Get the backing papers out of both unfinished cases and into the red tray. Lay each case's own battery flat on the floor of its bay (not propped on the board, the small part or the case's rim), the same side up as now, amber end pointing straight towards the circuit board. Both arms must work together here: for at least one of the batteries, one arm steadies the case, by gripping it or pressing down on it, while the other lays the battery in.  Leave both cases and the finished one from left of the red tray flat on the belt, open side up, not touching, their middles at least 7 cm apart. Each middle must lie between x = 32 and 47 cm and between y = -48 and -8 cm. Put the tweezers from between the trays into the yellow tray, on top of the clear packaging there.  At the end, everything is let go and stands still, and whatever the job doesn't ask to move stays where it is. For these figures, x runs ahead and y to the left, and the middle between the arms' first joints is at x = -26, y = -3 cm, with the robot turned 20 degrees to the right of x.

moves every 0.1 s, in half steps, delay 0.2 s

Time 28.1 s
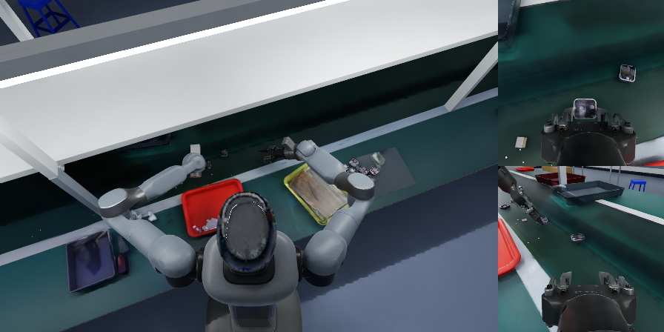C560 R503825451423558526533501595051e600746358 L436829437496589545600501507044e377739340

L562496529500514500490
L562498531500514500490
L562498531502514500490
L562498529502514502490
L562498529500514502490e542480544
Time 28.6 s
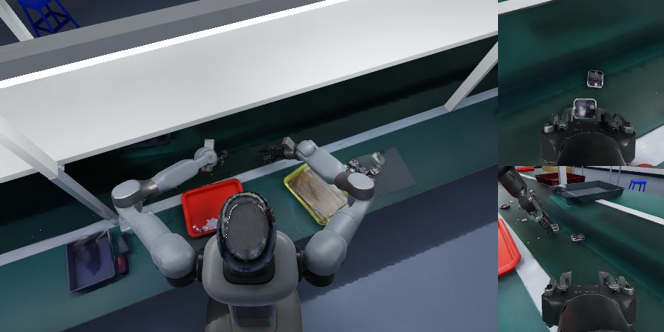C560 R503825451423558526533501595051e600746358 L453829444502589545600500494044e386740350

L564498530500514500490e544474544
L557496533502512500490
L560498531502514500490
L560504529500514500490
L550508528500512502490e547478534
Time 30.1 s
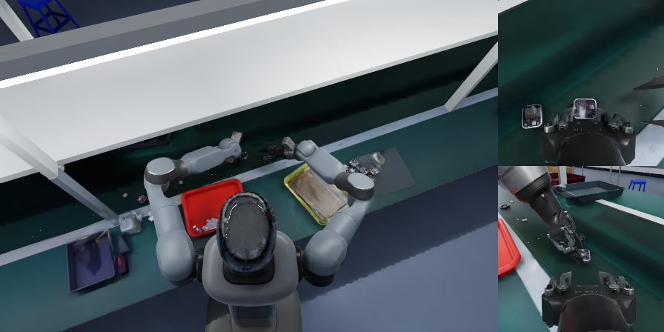C560 R503825451423558526533501595051e600746358 L484835458514589544595501469044e412732369

L502514500e517476510
L500508504
L500502504502500500514
L502500500500500500511
L500500498500500500508
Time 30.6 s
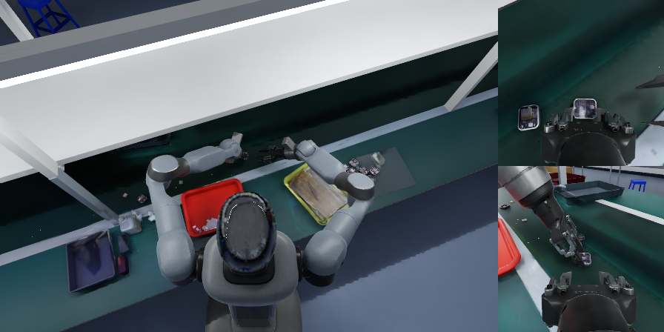C560 R503825451423558526533501595051e600746358 L485837458514589543595501468045e414730371

hold
hold
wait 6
L500484500
L500466500
L500468500500502500461
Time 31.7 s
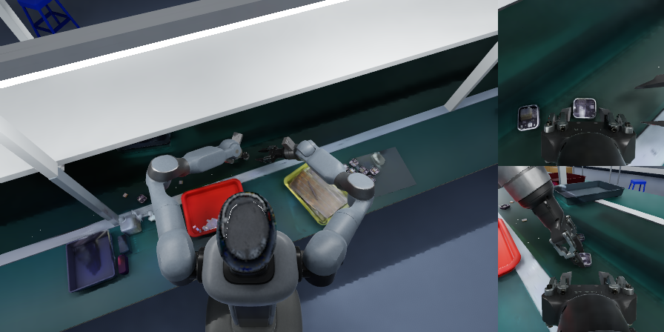C560 R503825451423558526533501595051e600746358 L485837458514589543595501468053e414729371

L498484496500502500461e500470502
L493496491500500500471e500470502
L492492495500502500489
L498494496
L496498500
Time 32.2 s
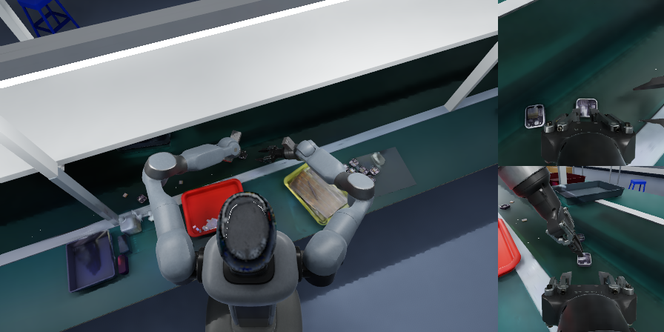C560 R503825451423558526533501595051e600746358 L484833457514589544595501468016e413724371

Le506490503
Le506490503
hold
hold
hold
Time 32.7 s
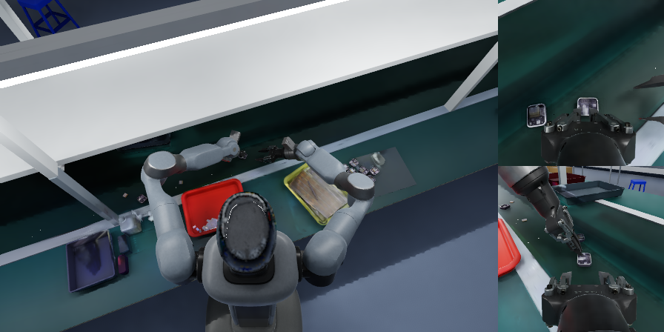C560 R503825451423558526533501595051e600746358 L483832457514589543594501467015e413722371

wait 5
L502508502500498500500
L502514502
L502516502
L498514502
L498514502e514492505
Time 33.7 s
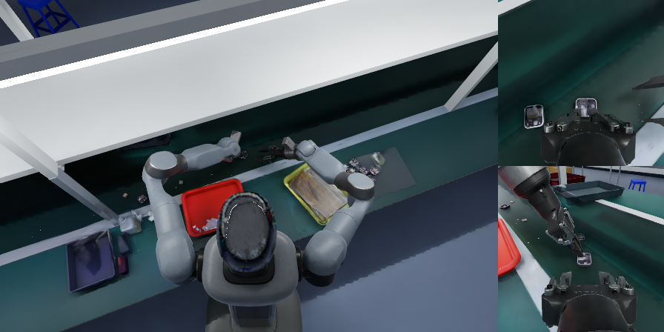C560 R503825451423558526533501595051e600746358 L484833457514589543595501468015e414722371

L498514500e516488505
L498508502
L498506504
L498506502
L500506498
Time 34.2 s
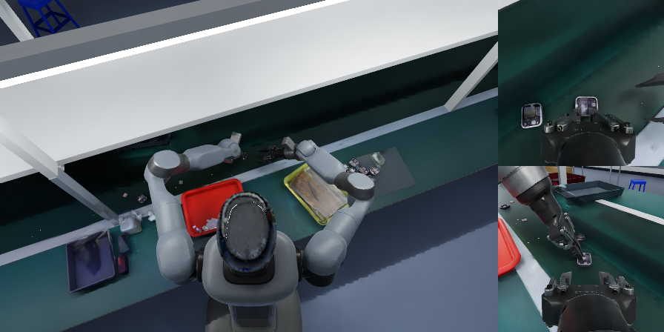C560 R503825451423558526533501595051e600746358 L484836457514589543595501468015e416722372

L500506500500498500493
L500506500500498502493e510492503
L500504498500500500495e508490503
hold
L496502498
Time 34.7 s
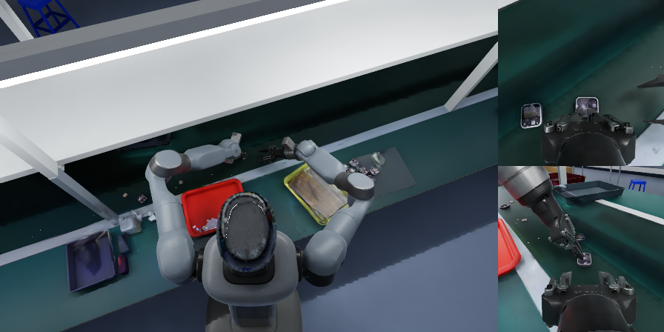C560 R503825451423558526533501595051e600746358 L484837457514589543595501468009e417722372

L496502500
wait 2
L500500500
L500496502
L500494504
L501490506
L502476504
L504462502
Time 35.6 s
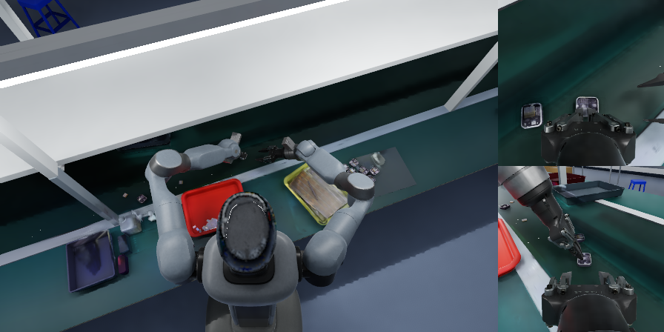C560 R503825451423558526533501595051e600746358 L483837457514589543595501468009e417720372

L492456481502498500500
L479456460504496500500
L477464444504496498500
L481470436502496498500
L478484434500496498500
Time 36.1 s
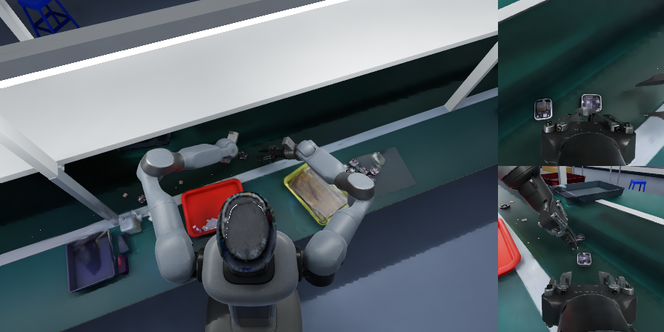C560 R503825451423558526533501595051e600746358 L479829453512588545596502471009e411715369

L475490436502496498500
L470496433
L474496431502498498500
L473496435502496498500
L471498435502496498500
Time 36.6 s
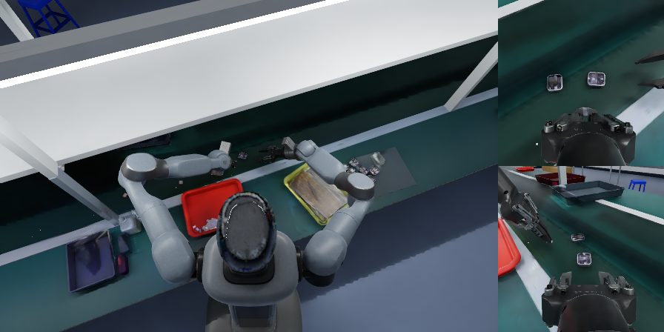C560 R503825451423558526533501595051e600746358 L471826438511587547597502475009e398711362

L471498435502496498500e451510462
L471498435502496500500e451514460
L476498434502496498500
L476498434502496498500
L470500433502496498500
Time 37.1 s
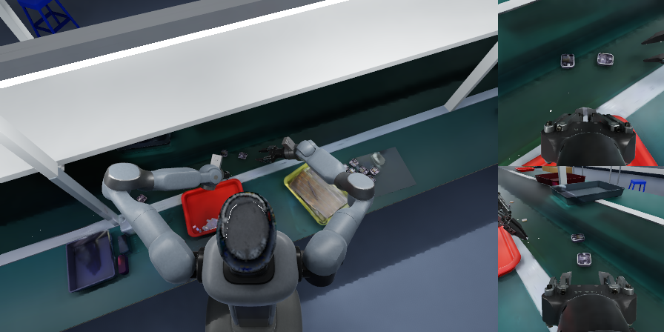C560 R503825451423558526533501595051e600746358 L462826423509586550598502480009e386712353

L471496435502496498500
L471498435502494498500
L473498437502496498500e458520448
L485500461e473518466
L489512467500498498500
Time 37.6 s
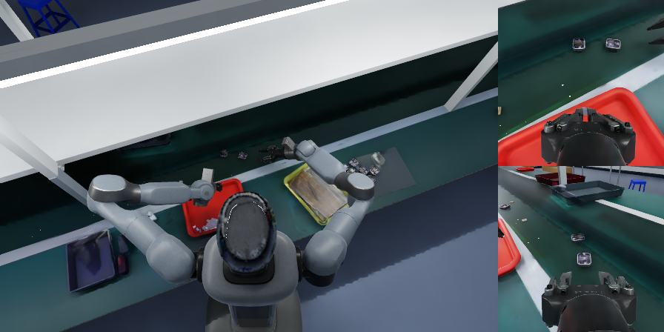C560 R503825451423558526533501595051e600746358 L454826407507585552599502485009e376714342

L488518471504496500500
L483526462
L494512477
L495512490500498498500
L497514492
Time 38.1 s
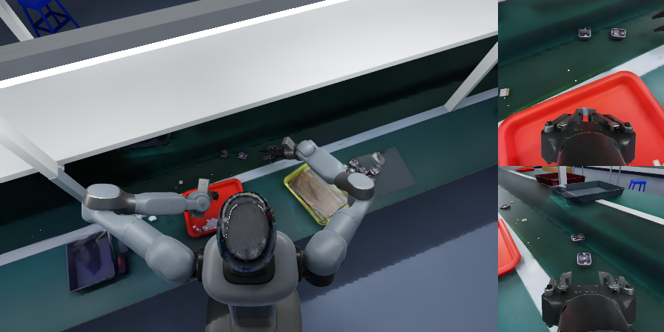C560 R503825451423558526533501595051e600746358 L450829399505584553599502487009e372717336

L493520487
L495514494502498500500
L496512496
L497510494
L496510496e497512494
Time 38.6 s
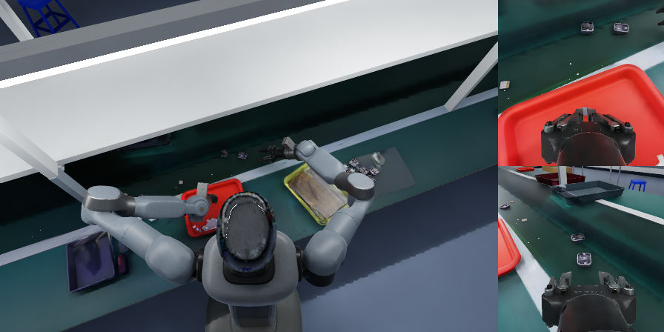C560 R503825451423558526533501595051e600746358 L449833396505584554599501488009e371719335

L498510496500498500500e497514494
L496508498
L500502500500498498523
L500500504502498498523
L500498502502500500518
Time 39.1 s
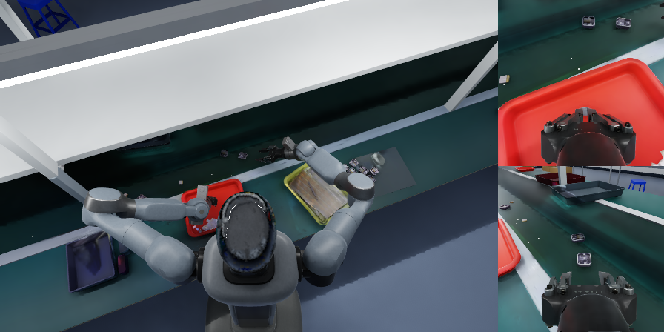C560 R503825451423558526533501595051e600746358 L448835395505584554599501489011e371722335

L500498502500500500506
hold
L502498504
L500498504
hold
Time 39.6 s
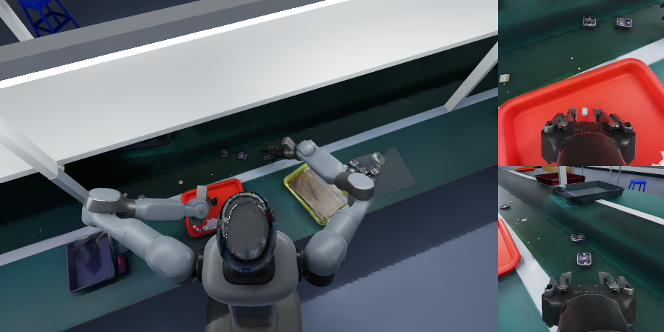C560 R503825451423558526533501595051e600746358 L448836395505584554599501489032e371722334

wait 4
R488508505 L492472505500498500500
R475516510 L481446508498496500500
R467522509 L468442519498494500500
R469522509 L458456524498494500500
R471524510 L445478529498494500500
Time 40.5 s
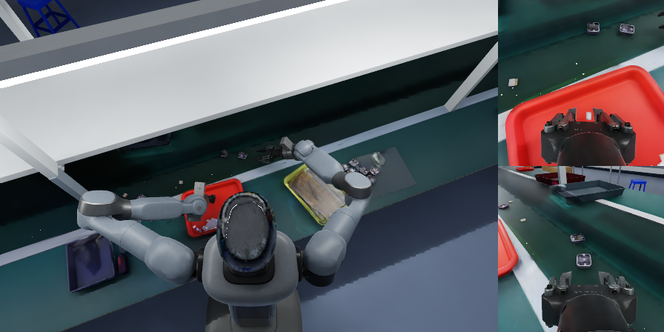C560 R500827452422557526532501595051e597747359 L445829396504585553600501491032e368719330

R469524509 L437492533498494500500e482504456
R473524510 L433502532496494502500e483508460
R475522510 L433504532496494502500
R479518508 L433504532496494500500
R483516507 L431502534498492500500
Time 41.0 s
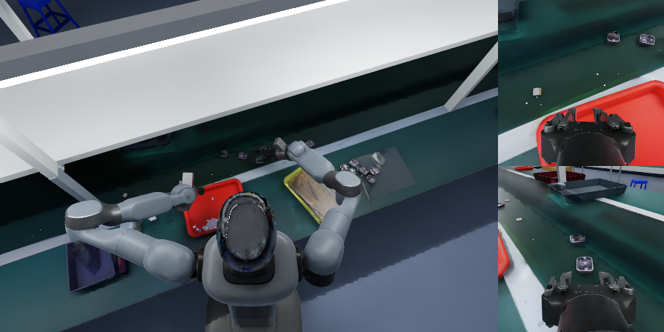C560 R493832455422557526533501595051e590750362 L431825403502586550600501495032e364717320

R486516505 L431506536498492502500
R484516505 L433510532496494502500
R484514503 L437514531498494502500
R488512503 L446516525498494500500
R492512501 L458518516e500510498
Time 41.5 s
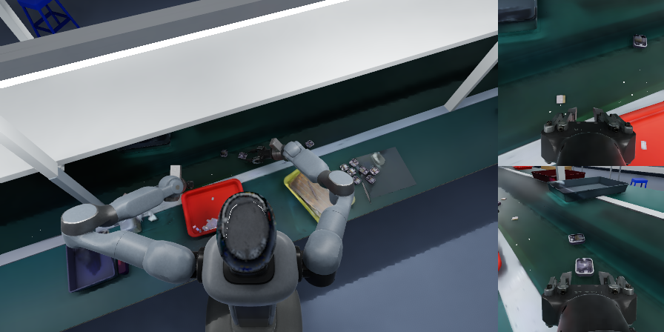C560 R488835457422557526533501594051e585753364 L416827411499588548600501500032e362717316

R494508499 L473514508
R492506499 L479512506498496502500
R492506499 L481512506
R492506499e494512497 L481512508
R494506499 L484512505
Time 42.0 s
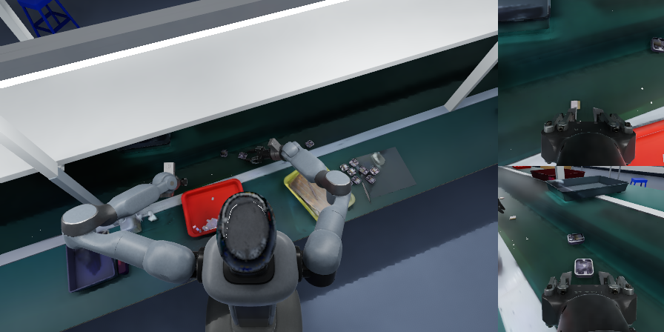C560 R487836457423557527533501594051e583754365 L408830415498589546600501503032e362718316

R494502499 L488512503
R494502499 L490512501
R494504499 L490510501498498502500
R494504499 L488510501
R494502499 L490510501
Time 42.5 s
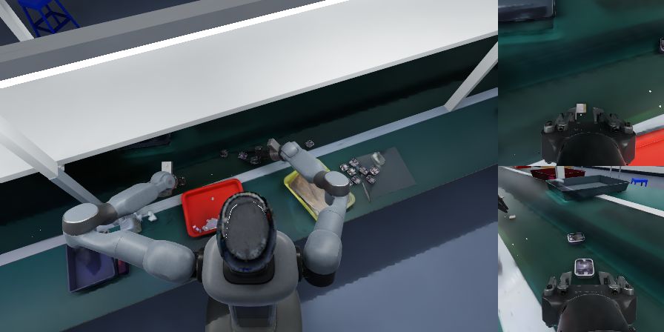C560 R486837458423558527533501594051e582755365 L405832417498589546600501504032e363718317

R496502498 L492508499
R496500498 L498506498
R496500498 L500504496
L500504496
L500504496
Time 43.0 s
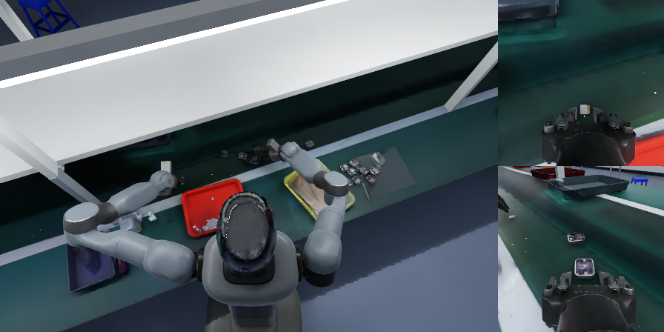C560 R486838458423558526533501594051e581755365 L403832417497589546600501505032e363719317

L500504496
L500502496
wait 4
L500510502
L500516504
L499518506500498498500
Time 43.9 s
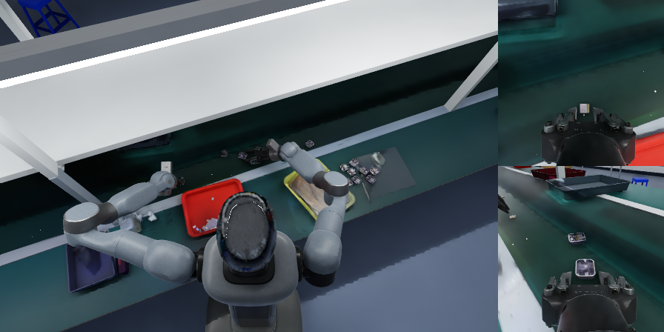C560 R485837457423558526533501595051e581755365 L403833417497589546600501504032e363719318

L497514506
L498512504
L500512504
L501510506
L500508504
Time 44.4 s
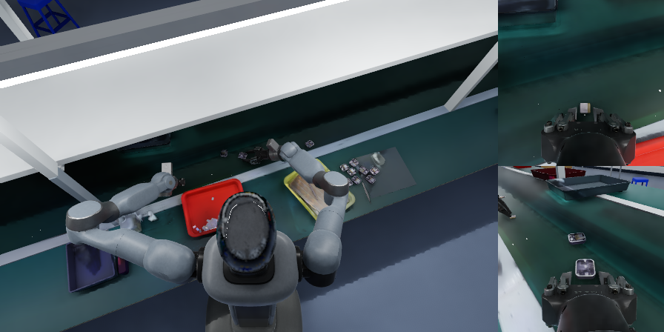C560 R485837458423558526533501595051e581755365 L403837417497589545600501505032e364719320

L500506504
R500500500500500500479 L500504504500498500483
R500500500500500500478 L502502504500498500483
R500500500500500500484 L502500502500500500487
R500500500500500500493 L500498502500500500495
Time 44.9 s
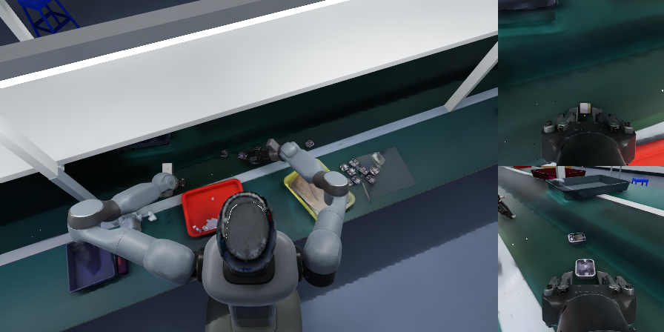C560 R485837458423558526533501595042e581755365 L403839418497589545600501505024e364720321

R500500500500500500493 L500498502500500500495
R500500500500500500493 L500498502500500500495
L500498502500500500505
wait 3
L504472502
L506444503
L527442516504504498500
L546460522504506498500
L560482525502508498500
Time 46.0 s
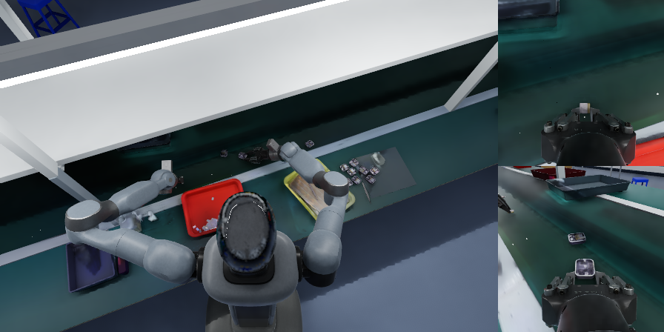C560 R485837458423558526533501595038e581755365 L404832419496589545600501505020e364718320

L564494530502510496500
L562500529502508498500
L558504527502508498500
L564502530502508498500e519516538
L560502529502508498500e521520538
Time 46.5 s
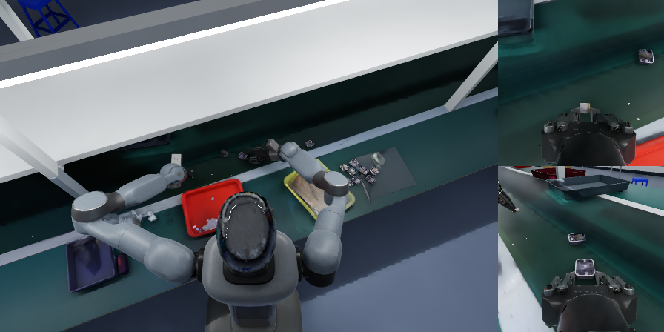C560 R485837458423558526533501595038e581755365 L418828426501588547600499498020e367718328

L562502529502508498500
L560502529502508498500
L560502529502508498500
L560502529502508498500
L560502531502508498500
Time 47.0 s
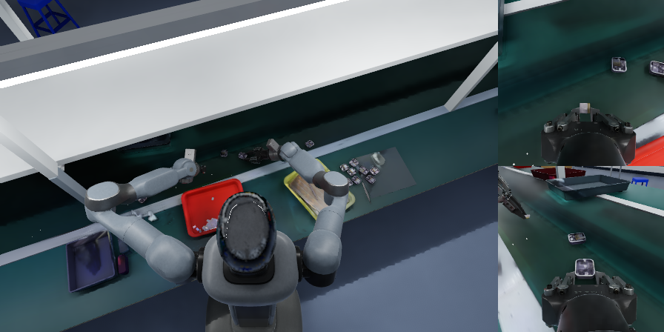C560 R485837458423558526533501595038e581755365 L434828433506587549600498491020e373720339

L560502531502508496500
L560502531502506496500e527522532
L560502529502506498500e529524531
L560504529502508498500
L558504529504508498500
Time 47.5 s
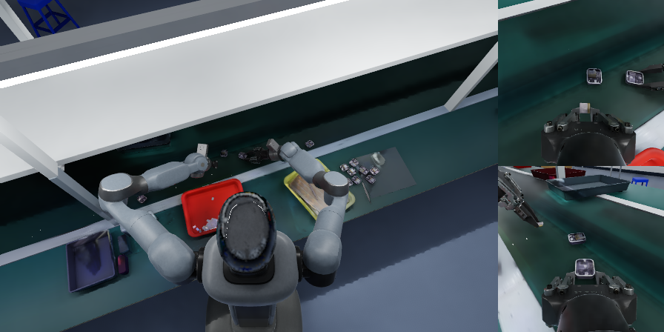C560 R485837458423558526533501595038e581755365 L450828441512586550599496484020e381723348

L558502531504508498500
L562502531502508498500
L559502533502508498500
L558502531502508498500
L531504517
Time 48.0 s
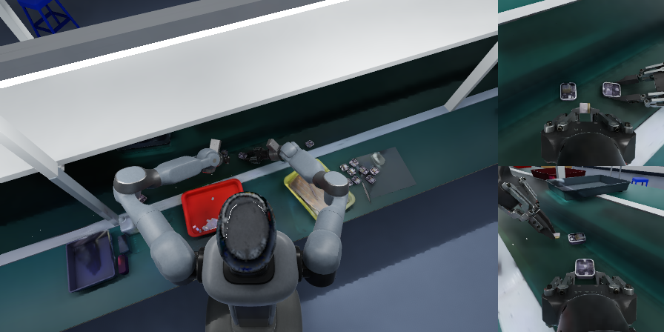C560 R485837458423558526533501595038e581755365 L466828449517584551597495476020e390726357

L527506516502504500500
L531510519
L539510517500506500500
L519508510
L509510509
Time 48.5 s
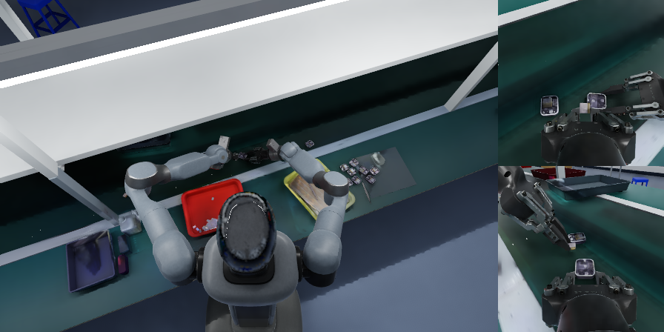C560 R485837458423558526533501595038e581755365 L477829454520583551596494471020e398728362

L513512507502502498500
L517512508
L511512507
L512510505
L510508505500502500500
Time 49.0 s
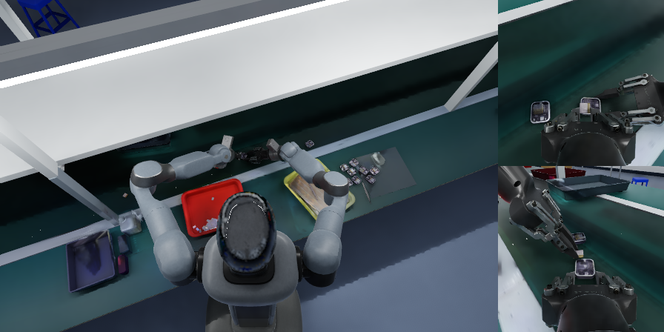C560 R485837458423558526533501595038e581755365 L481831456522583551595494469020e401729364

L508506505
L508508505
L508510503500502500500
L504506500e508494505
L498504498e504492502
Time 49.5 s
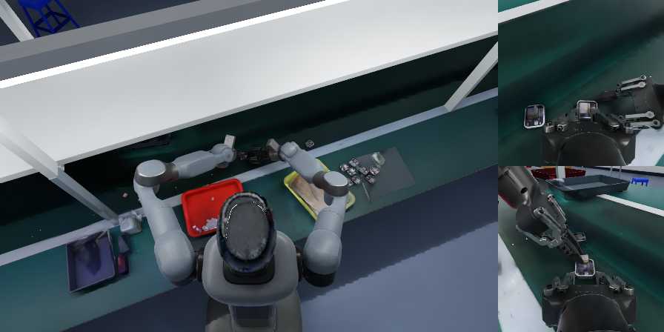C560 R485837458423558526533501595038e581755365 L483832457523583551595494468020e404730366

hold
hold
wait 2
L500508500
L498514500500502500500
L498514500
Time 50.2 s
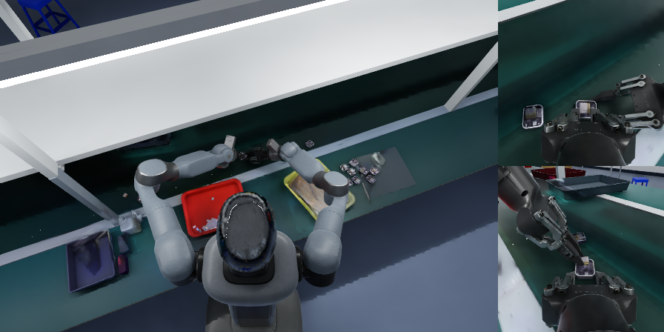C560 R485837458423558526533501595038e581755365 L484833457523583551594494468020e404729366

L496510500
L498508500
L496508498
L496508498
L494504497500500502500
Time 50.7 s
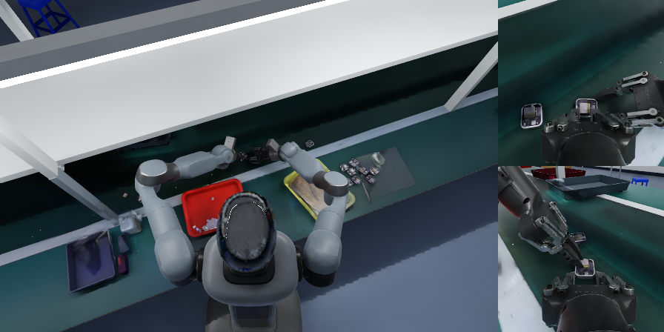C560 R485837458423558526533501595038e581755365 L483835457523583551594494467020e405730366

L492504497497500506500
L494504497493500509500
L498504500491500511500
L500504502489500511500
L500504504489500511500e542474522
